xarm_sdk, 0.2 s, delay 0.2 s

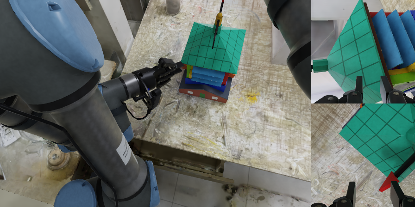R 710 -49 430, -2 7 -100, -63 77 7, 41. L 477 97 281, 67 -67 -32, -23 23 -95, 22. Camera 91 7 885, 36 21 -91, 23 -96 -13
right.set_servo_cartesian([710.4, -48.8, 429.9, 176.2, 1.9, -140.8])
right.set_gripper_position(393)
left.set_servo_cartesian([477.3, 96.7, 281.2, -108.6, -0.1, -135.2])
left.set_gripper_position(209)

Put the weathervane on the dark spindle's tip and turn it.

right.set_servo_cartesian([730.8, -58.1, 411.2, 175.7, 2.6, -131.7])
right.set_gripper_position(389)
left.set_servo_cartesian([477.2, 96.5, 281.3, -108.7, -0.1, -135.2])
